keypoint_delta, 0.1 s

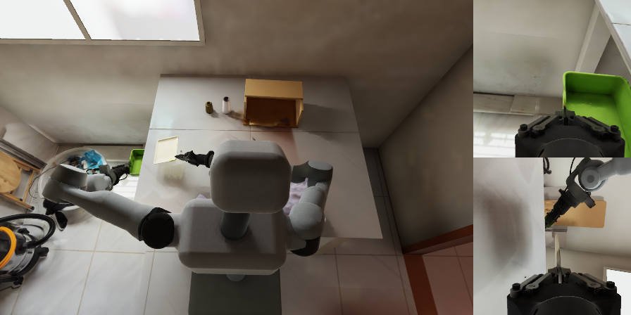R -289 1139 611, -91 32 27, -34 -94 0, 6. L -581 1317 667, 11 66 74, 99 -14 -2, 2. Camera 1244, 0 88 47, 100 0 0

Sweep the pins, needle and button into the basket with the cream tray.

R538514523497497493500508492 L500500500496501500505500500
